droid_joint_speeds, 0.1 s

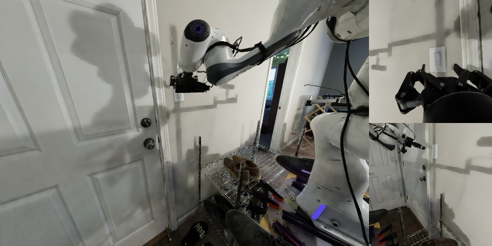R joints 32 -9 4 -116 -73 123 99, 599 235 563, 84 -39 -37, 43 90 2, 87. Camera 55 600 525, 79 -54 -27, -57 -82 -4

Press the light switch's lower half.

[0.00, 0.00, -0.01, -0.01, -0.01, 0.02, -0.04, 0.00]
